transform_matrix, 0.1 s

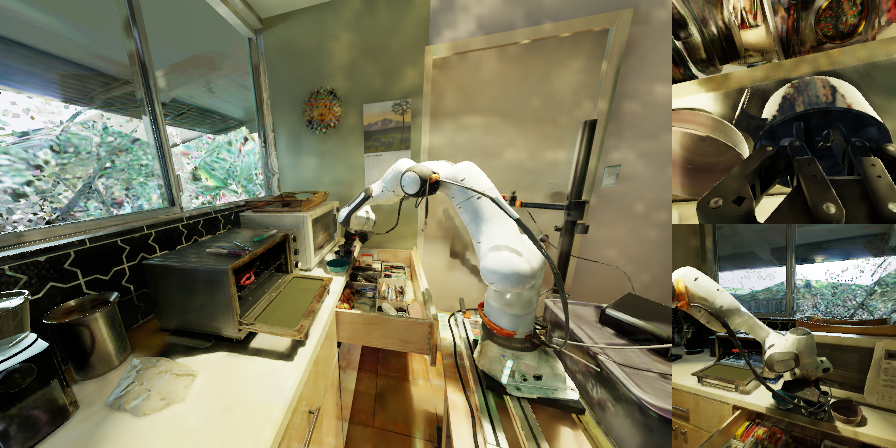R 629 -413 29, 35 -5 -93, 12 99 -1, 31. Camera 239 658 480, 36 -91 -23, -93 -36 -5
matrix: -0.928 0.118 0.354 0.629 0.109 0.993 -0.048 -0.413 -0.357 -0.006 -0.934 0.029; gripper: 0.031

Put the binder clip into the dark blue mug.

matrix: -0.928 0.117 0.354 0.629 0.108 0.993 -0.045 -0.413 -0.357 -0.004 -0.934 0.030; gripper: 0.005
